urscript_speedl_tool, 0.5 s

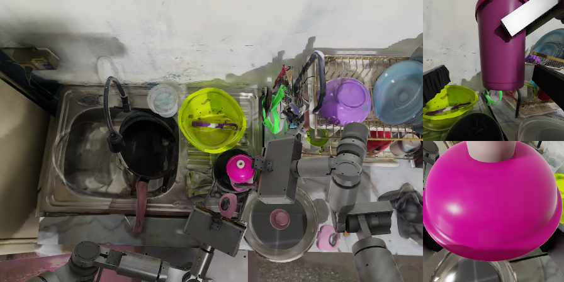R 85 927 160, -73 69 6, 24 17 96, 68. L 55 980 117, 37 -22 90, 90 -16 -41, 96. Camera 1362, 0 96 26, 100 0 0

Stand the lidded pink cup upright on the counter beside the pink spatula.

speedl(in_tool([-0.144, 0.020, -0.169, -0.03, -0.35, -0.27]), a=5) # right
rq_move(107) # right
speedl(in_tool([-0.065, -0.163, -0.024, 0.55, -0.45, -0.23]), a=5) # left
rq_move(175) # left
